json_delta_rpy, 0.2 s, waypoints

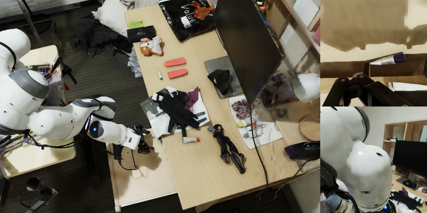R 479 -358 -22, 60 -4 -80, 7 100 0, 81. Camera 400 -790 1202, 13 43 -89, 95 -31 -1

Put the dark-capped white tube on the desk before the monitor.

{"arm": {"position": {"x": 20.6, "y": -8.4, "z": -16.6}, "rotation": {"roll": -0.5, "pitch": -10.8, "yaw": -3.0}, "grip": 0.93}}
